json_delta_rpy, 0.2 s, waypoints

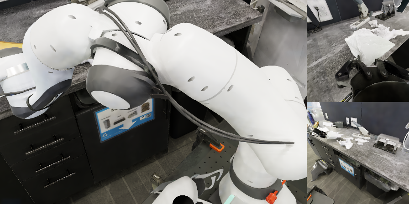R 748 183 77, 51 -61 -60, -78 -62 -3, 50. Camera -95 453 812, 46 -47 -75, -71 -70 0

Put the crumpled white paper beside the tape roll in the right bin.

{"arm": {"position": {"x": -13.8, "y": -7.7, "z": 13.3}, "rotation": {"roll": -1.3, "pitch": 2.1, "yaw": -0.5}, "grip": 0.11}}
